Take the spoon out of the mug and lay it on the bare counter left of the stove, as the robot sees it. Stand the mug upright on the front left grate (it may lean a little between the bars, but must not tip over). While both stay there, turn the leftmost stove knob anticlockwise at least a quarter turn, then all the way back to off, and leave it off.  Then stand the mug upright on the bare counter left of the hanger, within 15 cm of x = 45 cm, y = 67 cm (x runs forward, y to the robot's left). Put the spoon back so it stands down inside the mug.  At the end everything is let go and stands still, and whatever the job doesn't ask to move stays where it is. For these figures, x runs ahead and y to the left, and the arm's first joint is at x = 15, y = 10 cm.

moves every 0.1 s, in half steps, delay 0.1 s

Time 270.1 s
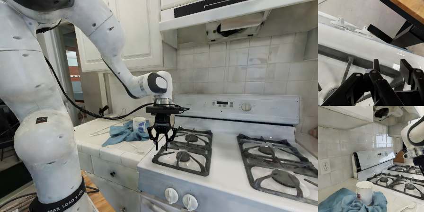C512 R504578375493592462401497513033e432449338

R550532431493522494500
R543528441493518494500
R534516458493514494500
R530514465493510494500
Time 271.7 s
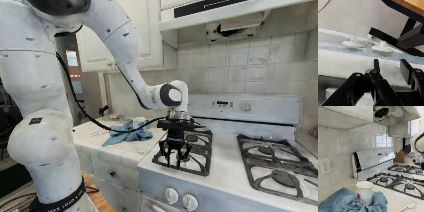C512 R514589362488592464404498526033e442451342

R511496482493504496500
R509496482493504496500
R509496484495502496500
R505496489
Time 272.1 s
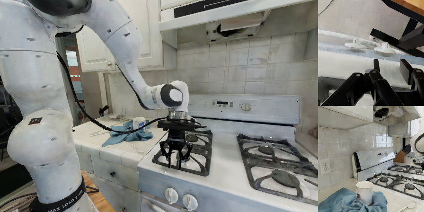C512 R516589360489592462404499527033e443451342

R502498494
R498498499
R496498501
R496498501
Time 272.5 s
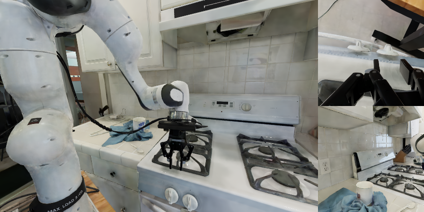C512 R516589360489592461404500528033e443451342

hold
hold
R497498497
hold
hold
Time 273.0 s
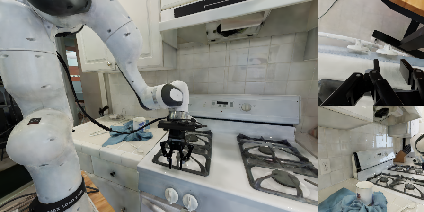C512 R516589360489592461404500527033e443451342

hold
hold
hold
R500492500500500500467
R500486500500500500467
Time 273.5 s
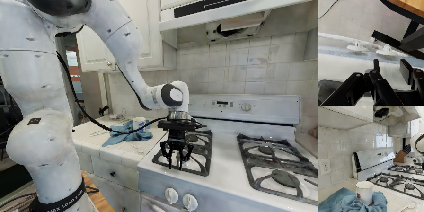C512 R516589360489591461404500528032e443451342

R499464502500500500470
R497446503502498499479
R468426525502488499488
R436414545504476499500
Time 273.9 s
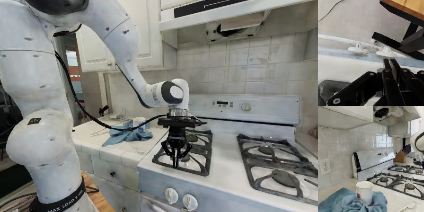C512 R516584360489591460404501527000e439450340

R414428557504468501500
R398450563506466502500
R395470558506466502500
R395484552507468504500
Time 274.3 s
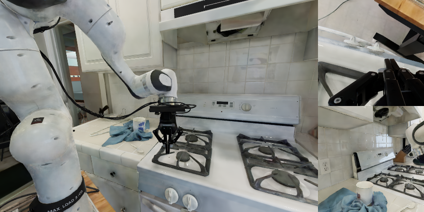C512 R507574367496590457401502514000e429449336

R397488551507468504500
R399490551507468506500
R401490552507468506500
R401488552507468506500
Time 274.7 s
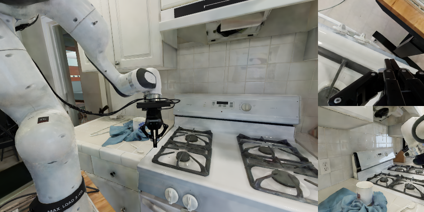C512 R495572375503590457400502498000e421449332

R403490552507468506500
R403490552507468506500
R401492552507468506500
R403492550505468505500
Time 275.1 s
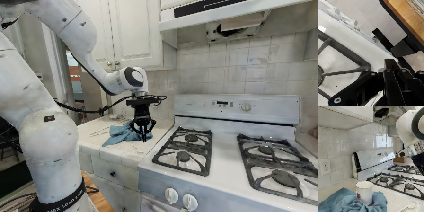C512 R481570385510590458402502481000e415450327

R403494550505470505500
R403496550505472505500
R403498550505474505500
R403500550504476507500
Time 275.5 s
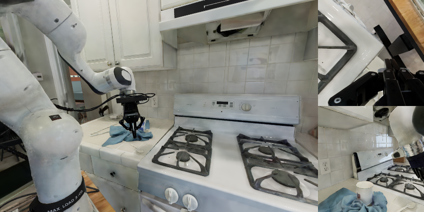C512 R469569393516590460406502466000e413450325

R403502550504478507500
R405500551504480507500
R406500555505482505500
R405498559503482505500
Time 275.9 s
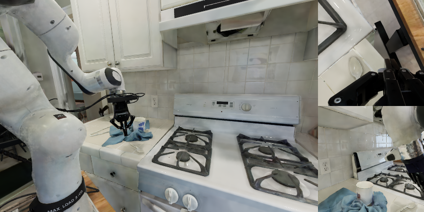C512 R458569399520591463410502456000e412450324

R405498561502482507500
R404502563500482506500
R403504565500484508500
R404504563500484508500
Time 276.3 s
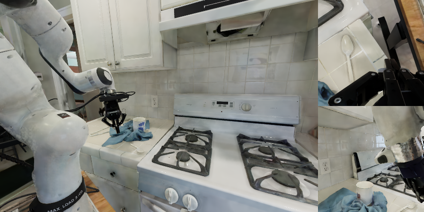C512 R445568407526591467416504445000e412450325

R402504564500484508500
R400504564498484508500
R400504562498484508500
R398504561498484508500
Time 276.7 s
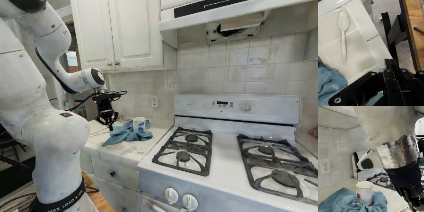C512 R434568415528591469422504438000e414450330

R400504562498482508500
R402504562498482508500
R404504563496482507500
R408504564496482505500
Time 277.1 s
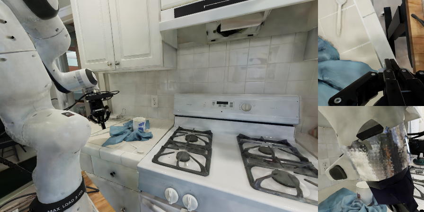C512 R421568423530591473428503430000e415449337

R410506564497482503500
R408508564497482503500
R406508563497482503500
R406508561495484503500
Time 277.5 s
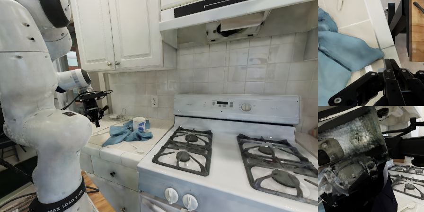C512 R409568431532592476436502423000e417450345

R406510561495484503500
R403514560495486503500
R399518559495486503500
R385524558496492505500
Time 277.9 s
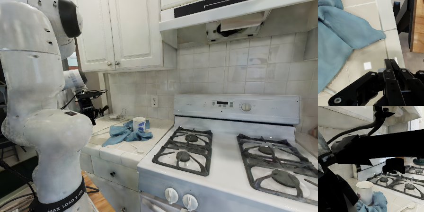C512 R401568438535591478443502418000e419452355

R500500500500500500500
R500500500
R497500495
R493500494
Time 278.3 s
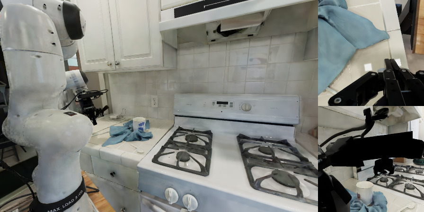C512 R402568440537590478444502417000e420452357

R491500494
R491500494
R493500494
R495500495
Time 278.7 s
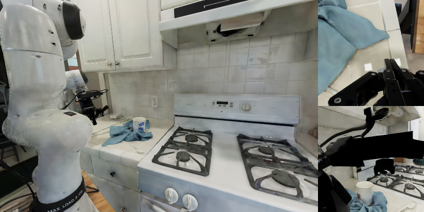C512 R401568440536590478444502417000e420452357

R497500495
R499502496
hold
hold
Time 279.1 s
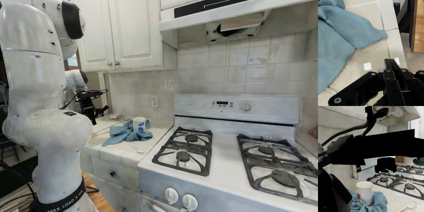C512 R401568439535591477443502418000e420452356

hold
hold
hold
R499502504
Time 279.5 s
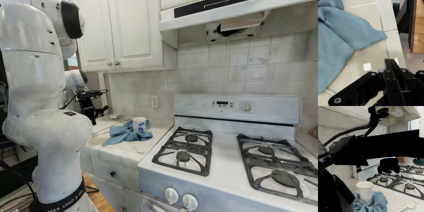C512 R401568438535591477443502418000e420452356

R499502504
R499502504
R499502504
hold
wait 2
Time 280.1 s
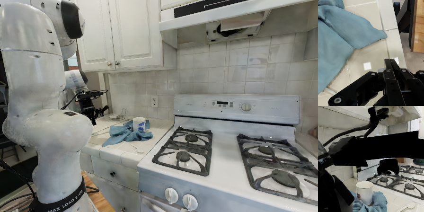C512 R401568439535591478443502418000e420452356

hold
R507498506502502501514
R511494511502504501505
R534486528506514502509
R554476544510522503500
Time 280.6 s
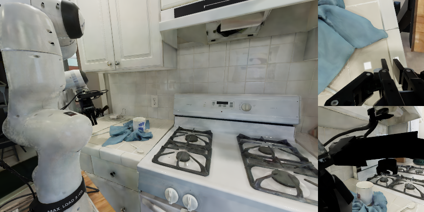C512 R402568440535591478442502418006e420452356

R550476543510522503506
R553476541512530503500
R552480539511534505500
R555482534515542506505
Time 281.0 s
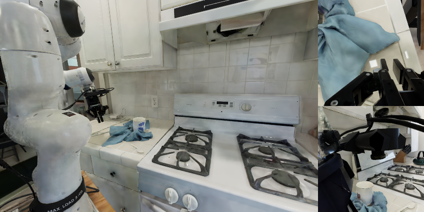C512 R411565445531593479433506426012e421452355

R559486528517548507505
R562488523519552507507
R562492517519554505500
R563496511519554505505
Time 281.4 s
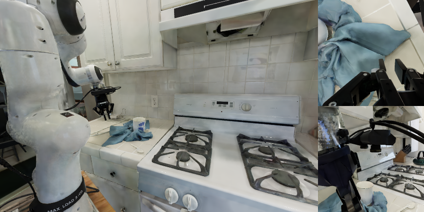C512 R419563449524595481420508441019e423451354

R562498507519554505500
R563498505519556505505
R563498503519556505500
R565498503519556505505
